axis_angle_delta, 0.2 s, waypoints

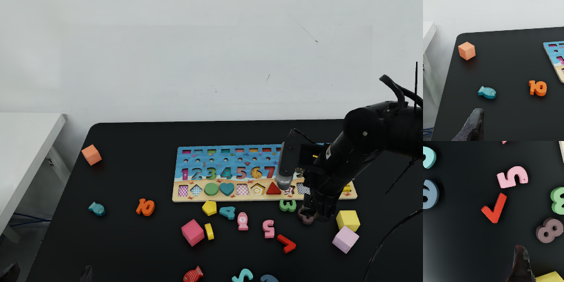R 330 -125 148, 15 16 -98, 95 -31 10, 50. L 184 285 212, 94 -7 -33, -8 -100 -4, 100. Camera 26 40 642, 68 2 -73, -3 -100 -5

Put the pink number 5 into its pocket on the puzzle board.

right position: 0.6 2.0 -3.0; rotation: -0.38 0.39 0.84 8.8; gripper: 5.0
